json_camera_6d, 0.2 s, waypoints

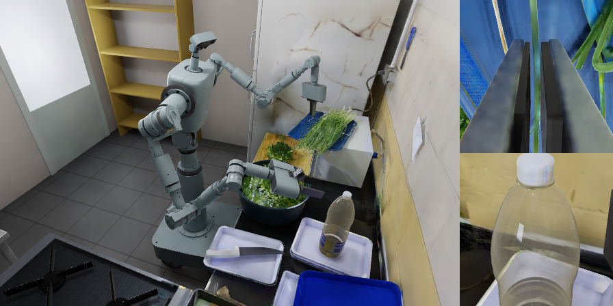R 313 125 992, 95 27 15, -3 56 -83, 60. L 495 -240 1655, 9 87 48, 54 36 -76, 3. Base. Head -17 49. Camera 1045, 0 -83 -56
{"right": {"position": [0.313, 0.125, 0.992], "rotation": [0.305, -0.782, -0.543, -0.030, 0.563, -0.826], "gripper": 0.060}, "left": {"position": [0.495, -0.240, 1.655], "rotation": [0.834, -0.331, 0.442, 0.545, 0.360, -0.757], "gripper": 0.003}, "base": [0.000, 0.000, 0.000], "head": [-0.300, 0.849]}

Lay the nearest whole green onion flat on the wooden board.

{"right": {"position": [0.314, 0.124, 0.992], "rotation": [0.308, -0.780, -0.544, -0.015, 0.568, -0.823], "gripper": 0.060}, "left": {"position": [0.450, -0.253, 1.672], "rotation": [0.834, -0.329, 0.442, 0.544, 0.360, -0.758], "gripper": 0.002}, "base": [0.000, 0.000, 0.000], "head": [-0.296, 0.849]}
